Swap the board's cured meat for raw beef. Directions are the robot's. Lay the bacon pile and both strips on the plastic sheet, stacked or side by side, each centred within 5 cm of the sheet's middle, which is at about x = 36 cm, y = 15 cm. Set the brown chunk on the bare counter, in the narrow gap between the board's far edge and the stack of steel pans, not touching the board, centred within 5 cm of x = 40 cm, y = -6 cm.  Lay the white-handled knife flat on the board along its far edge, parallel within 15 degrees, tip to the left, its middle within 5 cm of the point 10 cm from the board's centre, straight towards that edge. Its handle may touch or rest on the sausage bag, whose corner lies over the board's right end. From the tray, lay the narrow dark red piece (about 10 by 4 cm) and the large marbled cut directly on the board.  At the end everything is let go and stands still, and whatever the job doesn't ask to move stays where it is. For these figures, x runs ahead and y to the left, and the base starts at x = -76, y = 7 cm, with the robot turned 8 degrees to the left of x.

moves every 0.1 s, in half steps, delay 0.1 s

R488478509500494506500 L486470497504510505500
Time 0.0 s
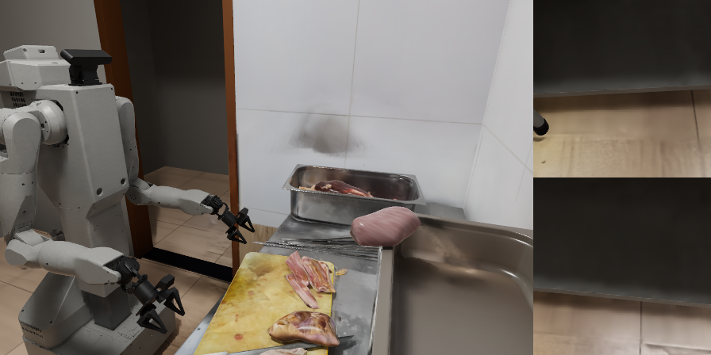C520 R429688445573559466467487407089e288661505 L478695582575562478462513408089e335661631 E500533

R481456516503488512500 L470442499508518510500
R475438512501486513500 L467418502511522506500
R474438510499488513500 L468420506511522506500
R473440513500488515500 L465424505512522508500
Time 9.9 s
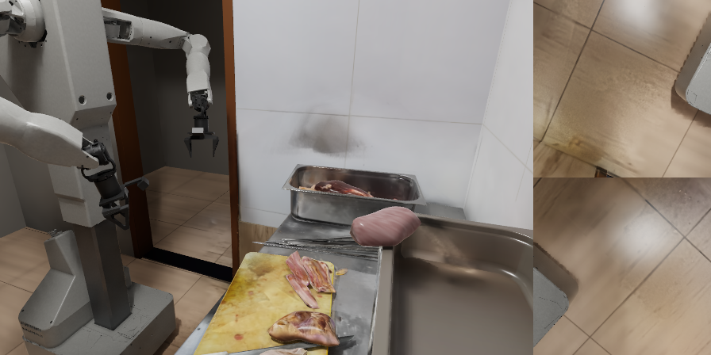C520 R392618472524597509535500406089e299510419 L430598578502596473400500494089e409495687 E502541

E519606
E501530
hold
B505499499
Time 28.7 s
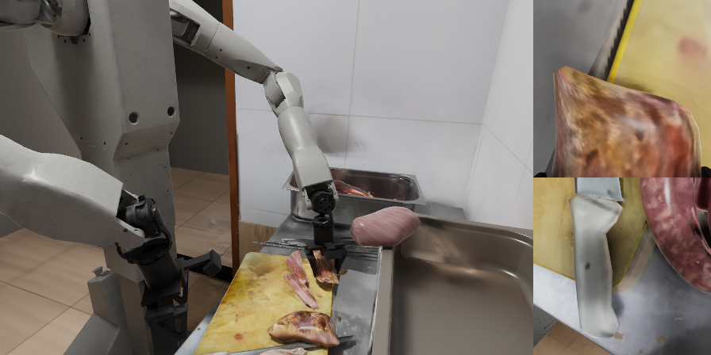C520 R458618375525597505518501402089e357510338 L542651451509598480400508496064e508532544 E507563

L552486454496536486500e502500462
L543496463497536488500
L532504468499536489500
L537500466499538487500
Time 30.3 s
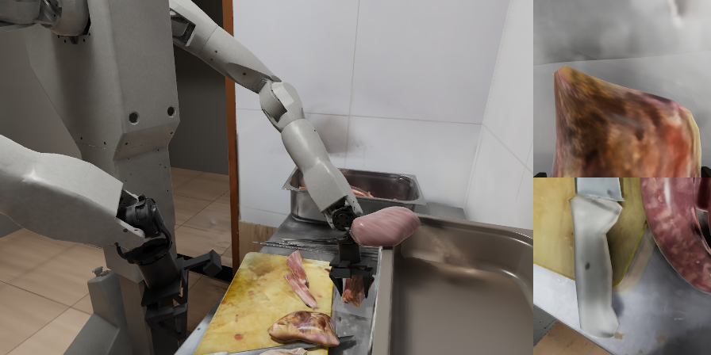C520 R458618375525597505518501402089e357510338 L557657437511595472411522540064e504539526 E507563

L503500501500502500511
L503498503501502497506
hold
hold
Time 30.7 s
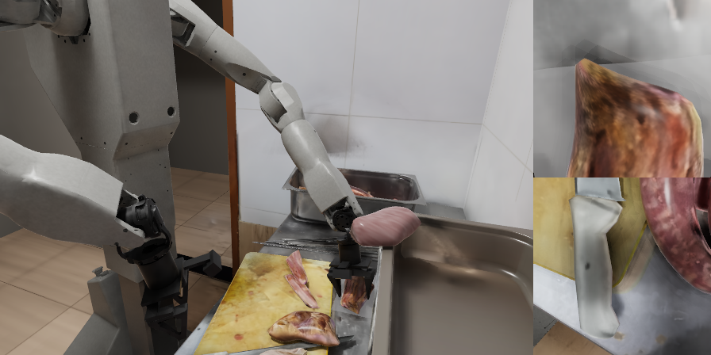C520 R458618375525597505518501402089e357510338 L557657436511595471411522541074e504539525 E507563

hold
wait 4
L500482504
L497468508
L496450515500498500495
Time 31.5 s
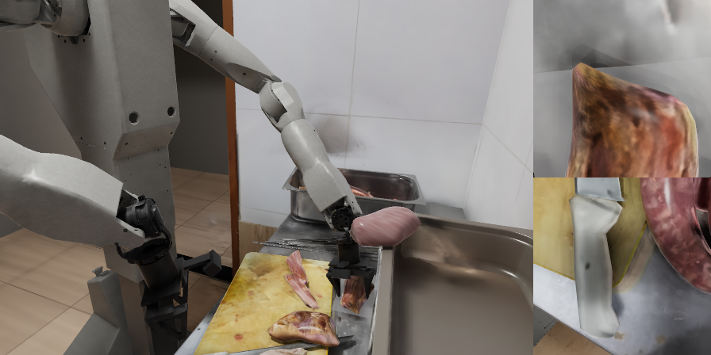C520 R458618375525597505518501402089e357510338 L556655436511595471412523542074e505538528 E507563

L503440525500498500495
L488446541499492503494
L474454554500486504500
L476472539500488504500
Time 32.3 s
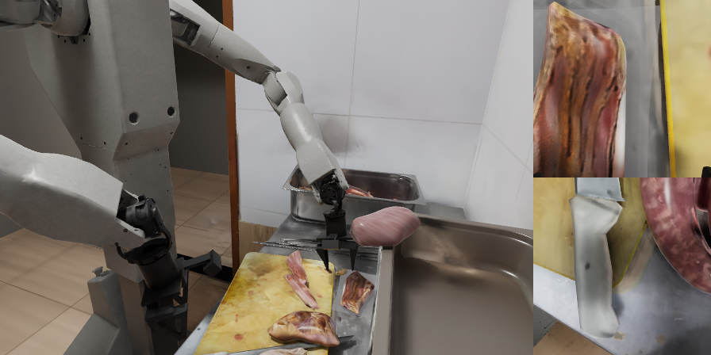C520 R458618375525597505518501402089e357510338 L546642449510595472406519529066e507532551 E507563

L451494566501480508500
L448490565500480509500
L461494544500486509500
L460496547501486508500
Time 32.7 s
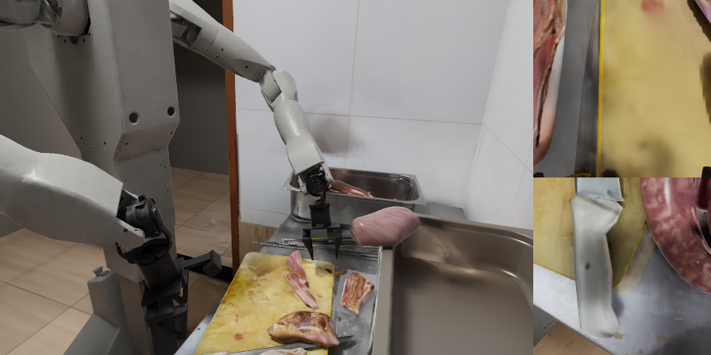C520 R458618375525597505518501402089e357510338 L537641460509596473402514517066e503532563 E507563

L457492550501482506500
L443486553498482510500
L462498546501488508500
L464500547502488505500
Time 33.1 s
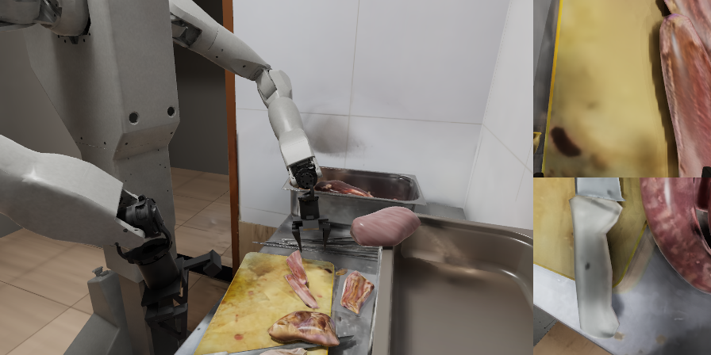C520 R458618375525597505518501402089e357510338 L530639469507596473401509506066e499531572 E507563

L466496542501486506500
L458490534499486507500
L468496536501490506500e494480529
L474498534502492505500e500478524
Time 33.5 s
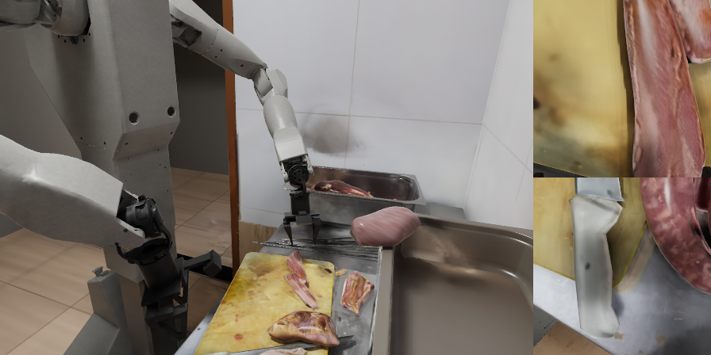C520 R458618375525597505518501402089e357510338 L524639475508596475400507497066e496529578 E507563

L484492523499492503500
L494486511498494501500
L488492512499496503500
L484496514500496504500
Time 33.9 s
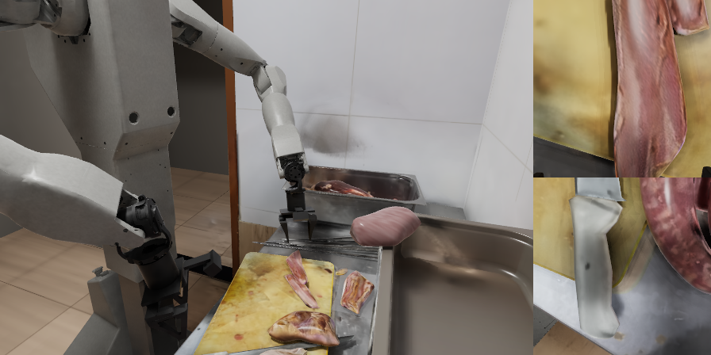C520 R458618375525597505518501402089e357510338 L522637478508596474400506494066e496527582 E507563

L482498515500494504500
L486496513501494502500
L488494512e506482508
L491496509e508482503
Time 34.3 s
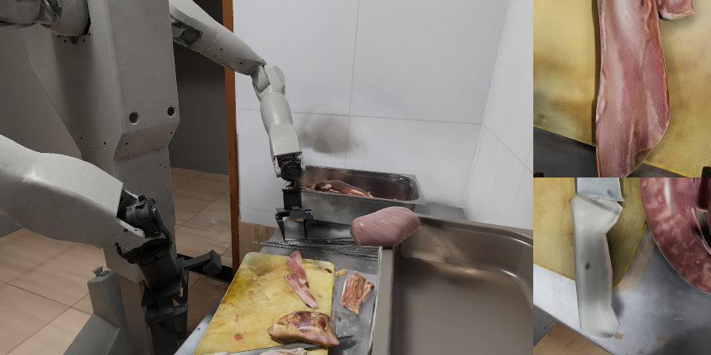C520 R458618375525597505518501402089e357510338 L519638481507597475401505490066e495527584 E507563

L501492502
L512488492
L505492496
L501494497
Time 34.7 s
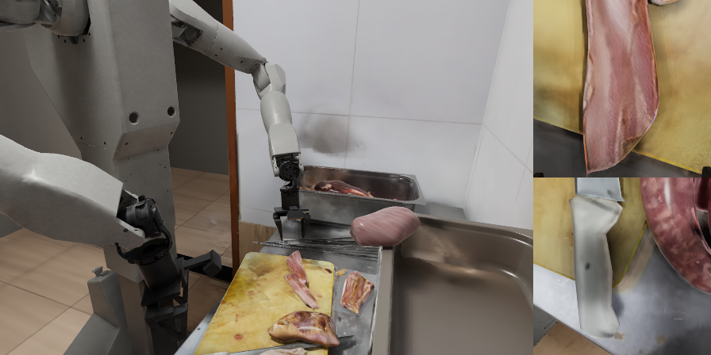C520 R458618375525597505518501402089e357510338 L518638482506597476401504491066e496525584 E507563

L501494497
L501496497
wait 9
L501520497
L503542492498502501500
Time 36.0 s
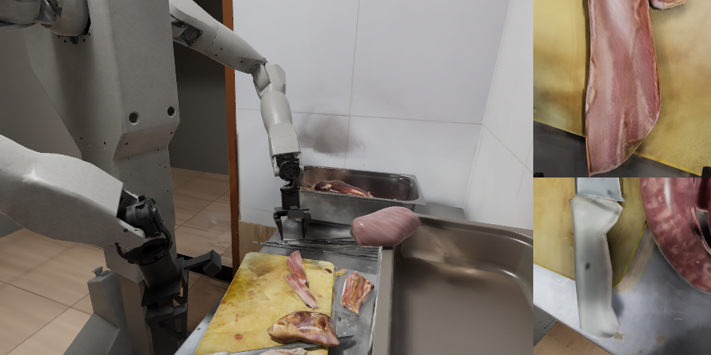C520 R458618375525597505518501402089e357510338 L519638481507597475401504490066e496527583 E507563

L504562489
L495570485
L492564486
L492554486e504522461
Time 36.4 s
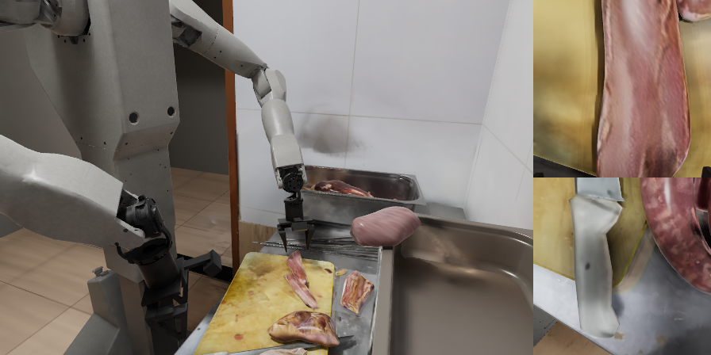C520 R458618375525597505518501402089e357510338 L521650479507596474401504490066e496531577 E507563

L493538490e506514469
L501526493
L508510490
L506506495
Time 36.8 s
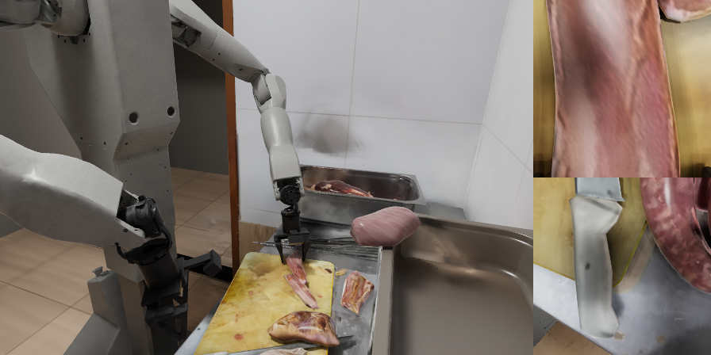C520 R458618375525597505518501402089e357510338 L519657478505597475400503491066e496534573 E507563

L503504497502500499495
L503502497502500499495
L505502496501500497491
L507502497498500496491
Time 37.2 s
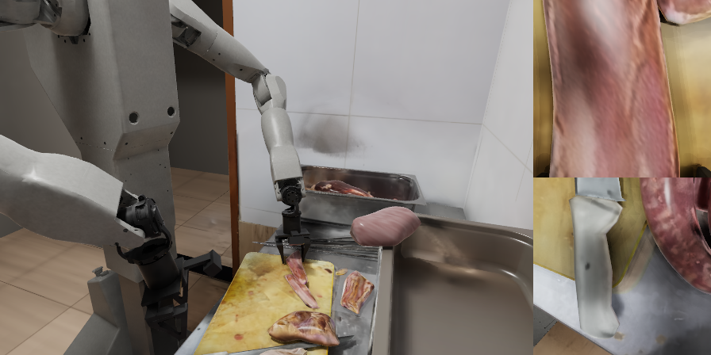C520 R458618375525597505518501402089e357510338 L518657478503597475400501491059e496535572 E507563

L509502496498500496491
L508502499500500496491
L507498501500500496491
L505498502500500496491
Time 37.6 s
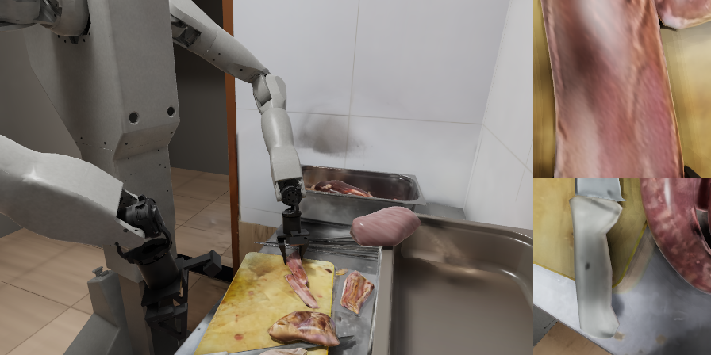C520 R458618375525597505518501402089e357510338 L518657477503597475400501491046e496535572 E507563

L508498503500500496491
L506498504501500497491
L508498503501500497495
L508498503501500497495
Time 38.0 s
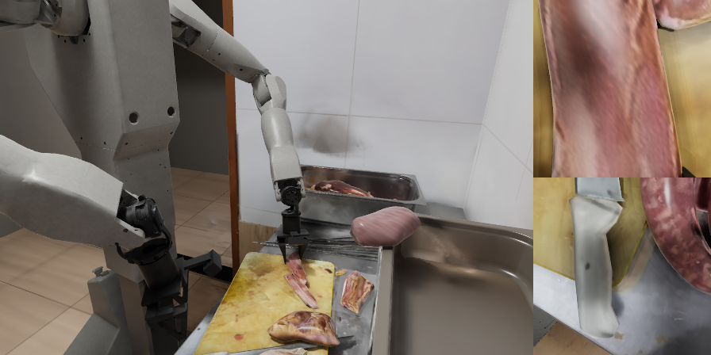C520 R458618375525597505518501402089e357510338 L518657477503597475400501491045e496535572 E507563

L506484504501500497495
L506470504501500497506
L503450501
L501436502
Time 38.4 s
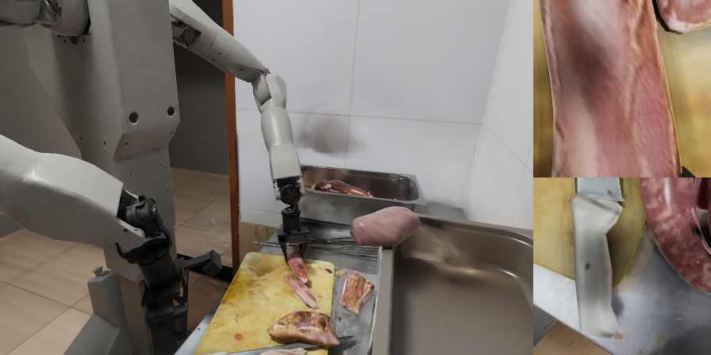C520 R458618375525597505518501402089e357510338 L519654477506597475400504492045e496533574 E507563

L501456502
L501480502
L495496504
L492496501
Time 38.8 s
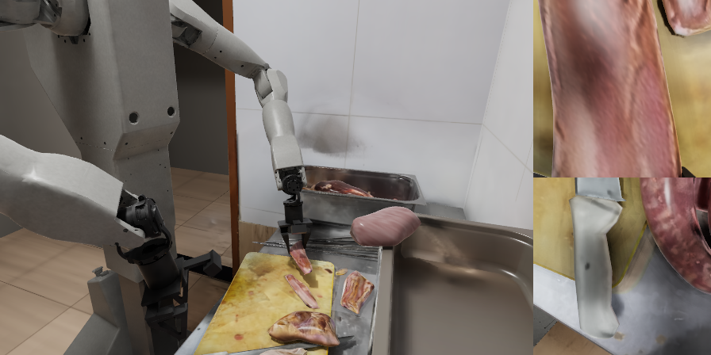C520 R458618375525597505518501402089e357510338 L521648477507596475400505491045e497530576 E507563

L494498501
L496498502
L498498501
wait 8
L516496493499502498500
L535496486498504496500
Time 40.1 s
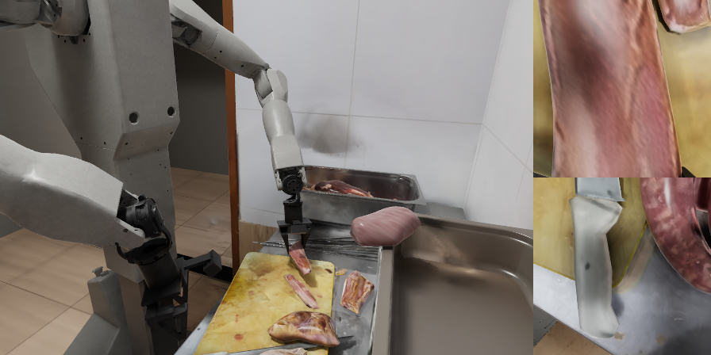C520 R458618375525597505518501402089e357510338 L520648477505597475400503492045e498530575 E507563

L559496475499506492500
L576492465498508490500
L555490471499506492500
L553490471499504492500
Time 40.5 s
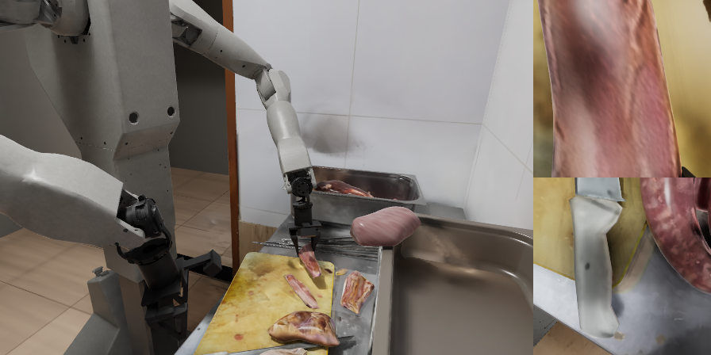C520 R458618375525597505518501402089e357510338 L531648473508596475400507495045e500531571 E507563

L559494471499506494500
L565498473499508494500
L570492466499508492500
L577488461498508490500
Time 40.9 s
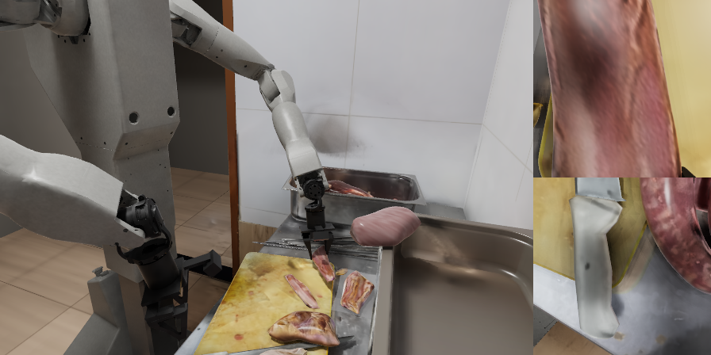C520 R458618375525597505518501402089e357510338 L541649470510596475400510500045e503531564 E507563

L574490464498508490500
L570492466499508492500
L564496471499506492500
L557494472499506492500
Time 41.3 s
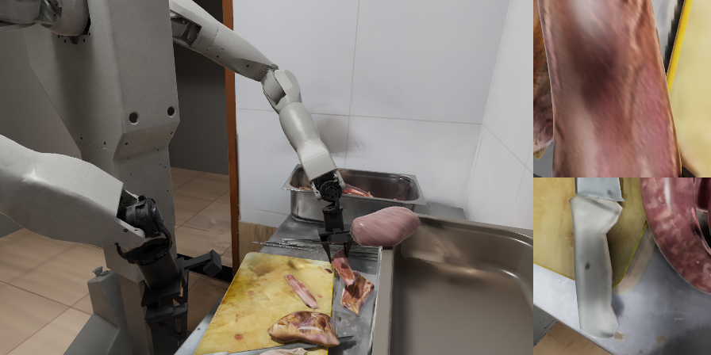C520 R458618375525597505518501402089e357510338 L555648464514596474401515504045e506531556 E507563

L546496475498506495500
L537502481498504496500
L530504484500504496500
L521502488
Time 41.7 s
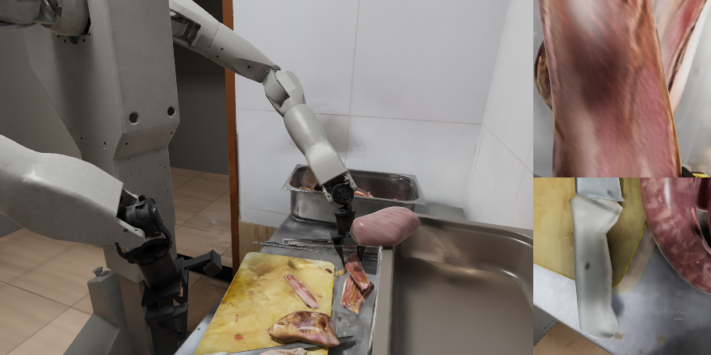C520 R458618375525597505518501402089e357510338 L562649461515595473402518506045e508532550 E507563

L513498490
L511500491
L511506495e491512491
L507510497e489514490
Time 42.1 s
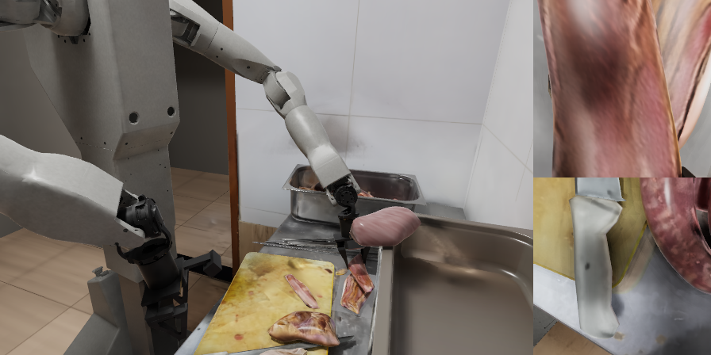C520 R458618375525597505518501402089e357510338 L565650460516595473402518507045e507533547 E507563

L503514497499502498500
L497514499
L497510499
L499504498499502498514
